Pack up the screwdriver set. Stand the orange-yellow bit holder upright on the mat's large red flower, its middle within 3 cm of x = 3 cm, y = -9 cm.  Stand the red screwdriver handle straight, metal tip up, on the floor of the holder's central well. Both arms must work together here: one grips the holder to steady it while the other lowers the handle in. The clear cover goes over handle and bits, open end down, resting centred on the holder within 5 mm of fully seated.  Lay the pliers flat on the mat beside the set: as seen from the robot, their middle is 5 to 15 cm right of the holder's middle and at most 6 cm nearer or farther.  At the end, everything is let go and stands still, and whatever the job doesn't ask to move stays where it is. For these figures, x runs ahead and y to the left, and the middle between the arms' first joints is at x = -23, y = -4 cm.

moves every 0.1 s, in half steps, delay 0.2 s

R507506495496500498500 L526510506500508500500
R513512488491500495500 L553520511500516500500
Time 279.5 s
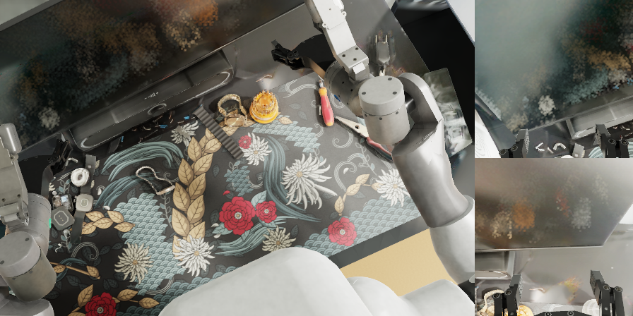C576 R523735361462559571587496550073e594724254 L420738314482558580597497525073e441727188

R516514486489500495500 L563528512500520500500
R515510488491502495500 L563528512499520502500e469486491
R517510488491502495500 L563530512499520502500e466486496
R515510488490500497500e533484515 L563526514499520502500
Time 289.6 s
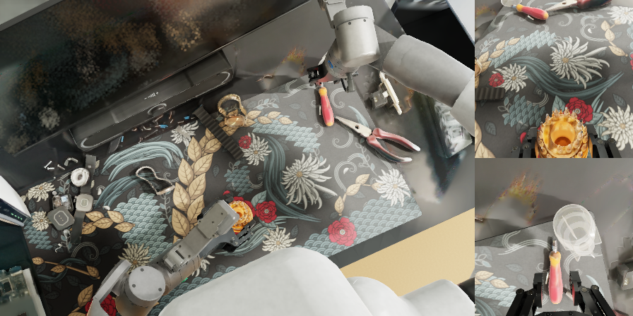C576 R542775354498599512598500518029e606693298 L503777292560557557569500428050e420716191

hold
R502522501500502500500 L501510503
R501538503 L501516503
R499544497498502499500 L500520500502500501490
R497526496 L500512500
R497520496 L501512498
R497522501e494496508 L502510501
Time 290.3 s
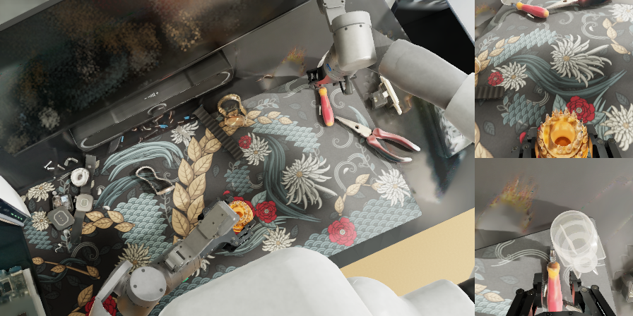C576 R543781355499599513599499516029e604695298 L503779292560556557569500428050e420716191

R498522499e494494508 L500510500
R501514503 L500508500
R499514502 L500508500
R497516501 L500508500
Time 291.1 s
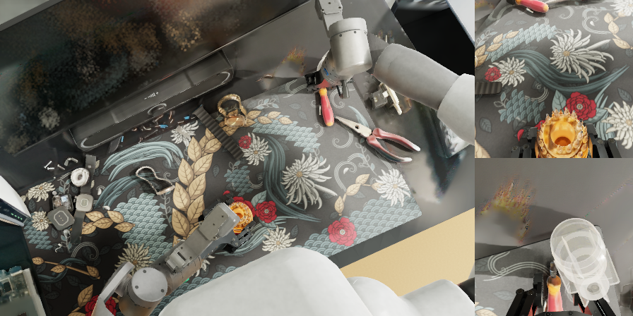C576 R543787356499599513599499516029e602695299 L503782292560556557569500428050e421717191

R497502496
hold
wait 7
R499500502500502500471
R499500502500502500471
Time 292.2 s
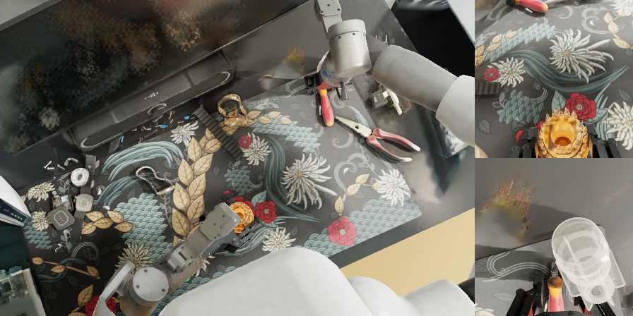C576 R543788356499599512599499516029e602696299 L504782292560556557569500428050e421717192

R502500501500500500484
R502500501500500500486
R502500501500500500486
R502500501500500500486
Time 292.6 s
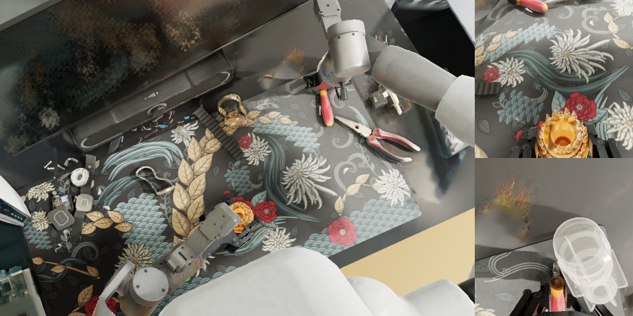C576 R542788356498599512599500516015e602695299 L504782292560556557569500428050e421717192

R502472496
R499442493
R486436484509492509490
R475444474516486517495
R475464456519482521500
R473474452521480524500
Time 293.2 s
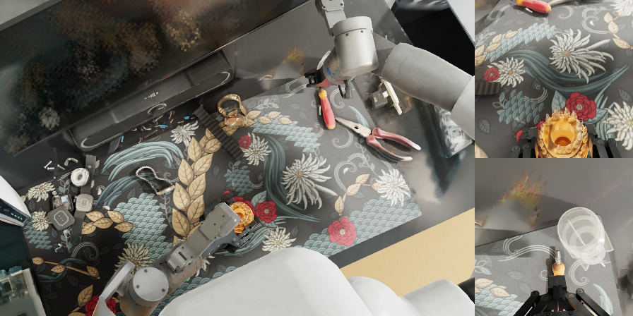C576 R541778353494599516598503519000e607692298 L504782292560556557569500428050e421717192

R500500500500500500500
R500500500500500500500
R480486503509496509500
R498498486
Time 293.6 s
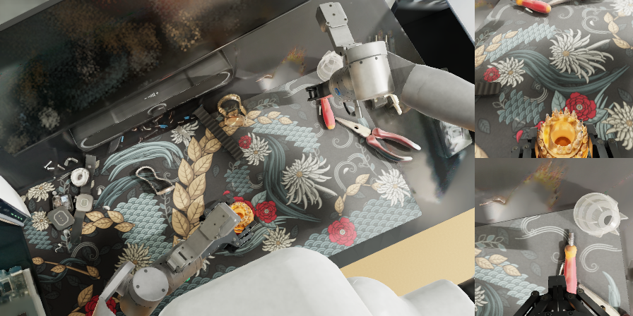C576 R538775349484596523596510526000e615688293 L504782292560556557569500428050e421717192

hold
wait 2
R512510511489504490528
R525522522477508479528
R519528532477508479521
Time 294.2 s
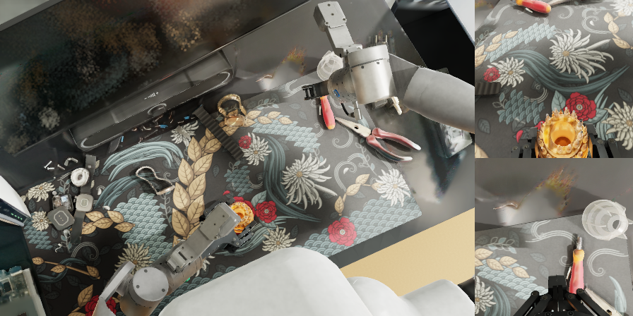C576 R537774348483596523596510527003e614688293 L504782292560556557569500428050e421717192

R512532529483506485505
R510528521488504489500
R504524511494502495500
R499522506
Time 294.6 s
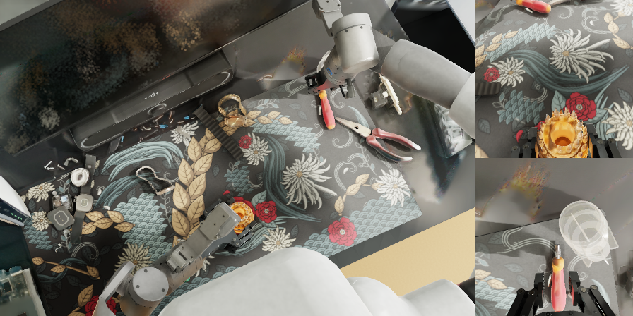C576 R542781353497600509598501522027e605693299 L504782292560556557569500428050e421717192

R497522501
R498520499e495496506
R498518499e495494509
R501512503
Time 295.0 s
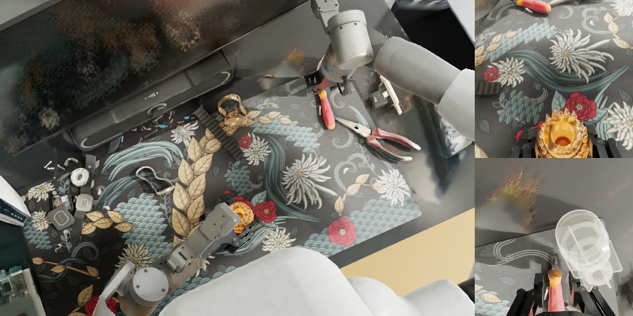C576 R542785354498600507598500521027e602694300 L504782292560556557569500428050e421717192

R501512503
R497514501
R500512500
R498506499
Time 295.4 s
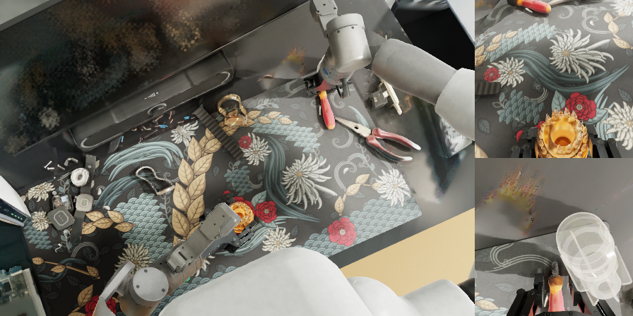C576 R542788354499600507598500521027e601694301 L504782292560556557569500428050e421717192

hold
hold
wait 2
R500500500500500500472
R500500500500500500472
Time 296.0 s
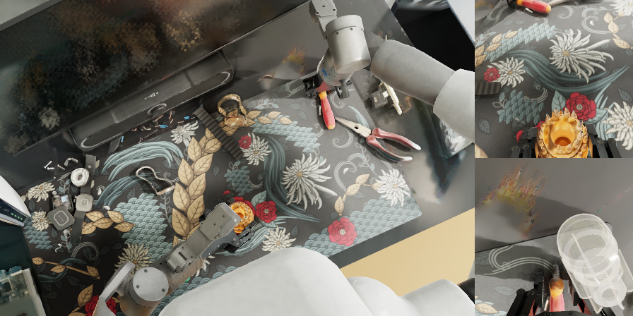C576 R542789354499600507598500521027e601694301 L504782292560556557569500428050e421717192

R500500500500500500485
R499500502500500500486
R500500500500500500486
R500500500500500500486
R499470497
R500442496
R488436489509492509490
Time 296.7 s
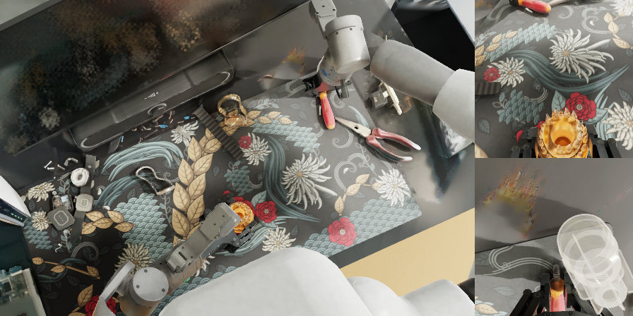C576 R542788353499600507598500521015e602694301 L504782292560556557569500428050e421717192

R479444476518486518490
R474462458518484522490
R474472453520482523490
R474476451520480523490
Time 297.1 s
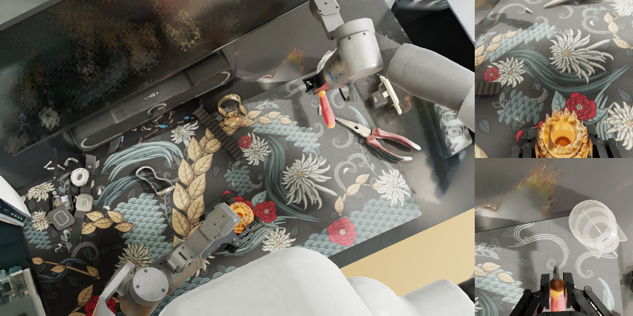C576 R539777350489598515596506527015e610689298 L504782292560556557569500428050e421717192

R474478449520480523490
R476478450520482523490
R477478448519482521490
R475480447519482521490
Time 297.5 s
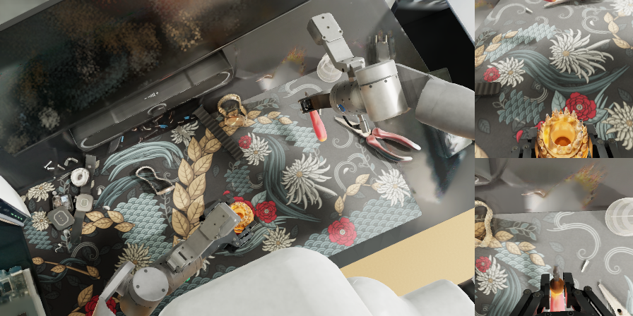C576 R532771342469591528589518542015e621682290 L504782292560556557569500428050e421717192

R473480448520482523490
R475480447520480523490
R476482445518480522490
R477482448518482522490
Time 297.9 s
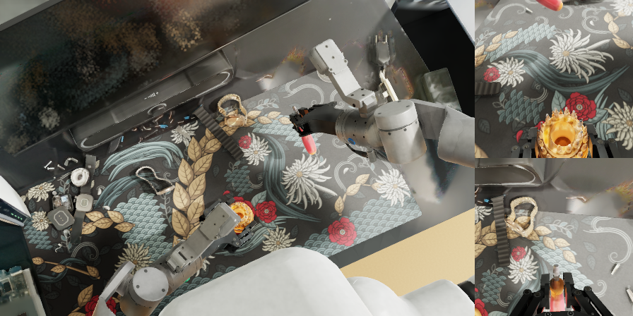C576 R525765333449578536578524558015e627676285 L504782292560556557569500428050e421717192

R476480450518482522490
R476480450519482521490
R476480450519482521490
R474482449518482522490
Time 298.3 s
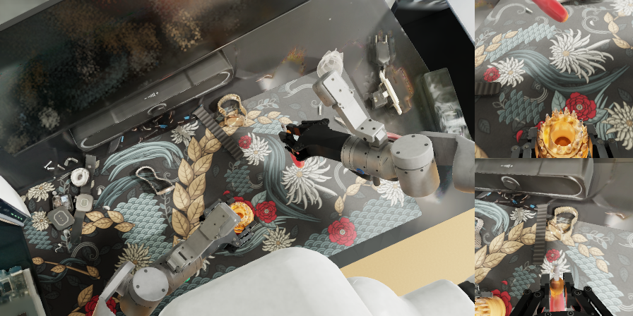C576 R519759324431561539564526572015e629672282 L504782292560556557569500428050e421717192

R474482453518482522490
R474484453518482522490
R474482453520484523490
R474486453520484523490
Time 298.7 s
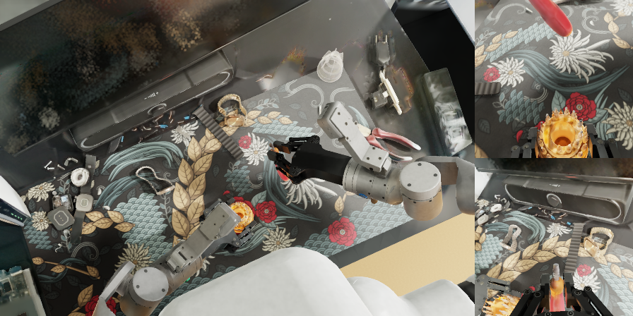C576 R514754315418545537551525583015e630674281 L504782292560556557569500428050e421717192

R474488453518482522490
R475492456518482522490
R474492458520482523490e486552484
R485500477512490513490e492534485
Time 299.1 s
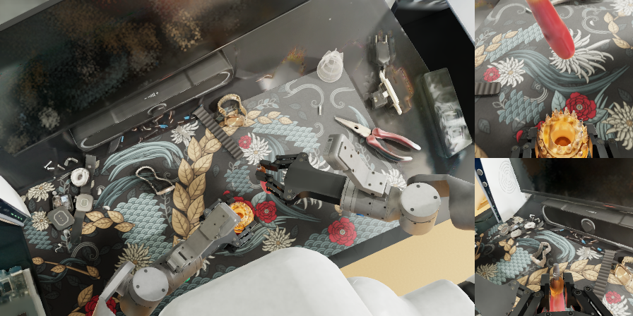C576 R508749306408524530535518592015e628680280 L504782292560556557569500428050e421717192

R487502482510494512490
R484496474512490515490
R484498474511490514490
R491500487507494508490
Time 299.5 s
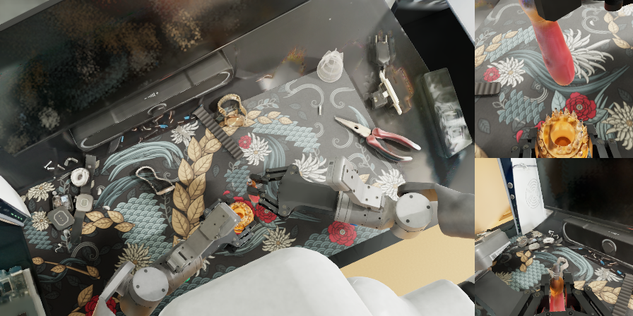C576 R504748299403508523523511597015e626688278 L504782292560556557569500428050e421717192

R492502489506496505490
R491500487508494506490
R490500488505494507490
R492500489505496507490
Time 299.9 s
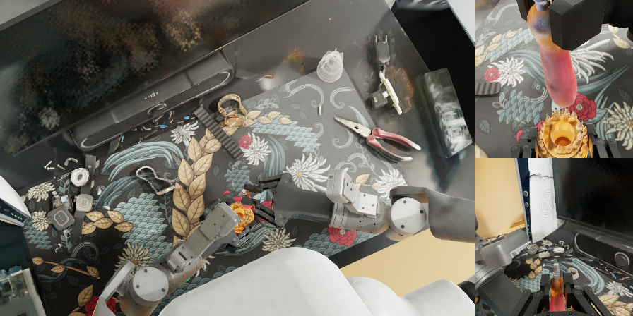C576 R501747294401499516516506599015e623693277 L504782292560556557569500428050e421717192

R492498489505496507490
R491500491505496507490
R494500490506496505490
R497500496
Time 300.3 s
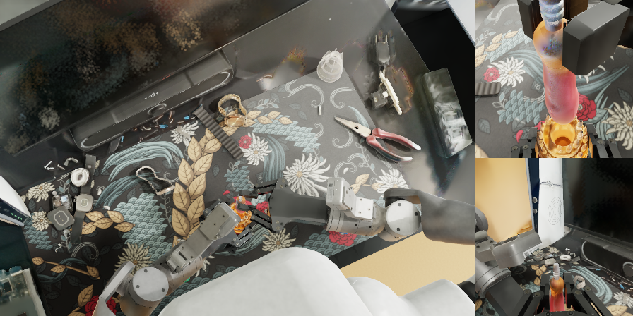C576 R499747292401493513512502599015e621697276 L504782292560556557569500428050e421717192

hold
hold
hold
hold
